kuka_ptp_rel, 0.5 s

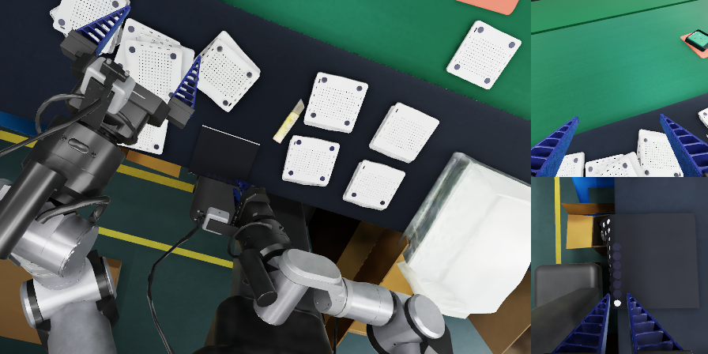R joints -27 -10 71 -106 -19 78 -96, 129 131 19, 1 44 -90, 100 -1 0, 24. L joints -2 29 22 -126 48 74 103, 432 313 229, 76 -24 -60, -29 -96 0, 103. Camera 543 210 751, -45 -16 -88, 33 -95 1

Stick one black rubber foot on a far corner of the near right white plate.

R: PTP_REL {A1 -2.68, A2 -0.92, A3 2.07, A4 0.85, A5 -1.42, A6 -1.89, A7 2.73}
R: GRIP(22.1)
